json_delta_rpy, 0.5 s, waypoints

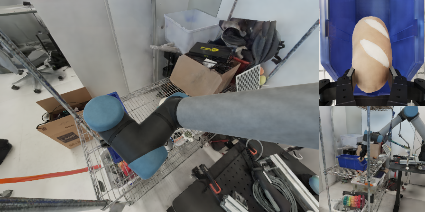R 653 334 130, 25 -1 -97, -3 -100 0, 42. Camera 402 322 597, 53 -36 -76, -54 -84 2

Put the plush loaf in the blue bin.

{"arm": {"position": {"x": -10.0, "y": -0.7, "z": -28.0}, "rotation": {"roll": -0.1, "pitch": -0.3, "yaw": -0.9}, "grip": 0.03}}
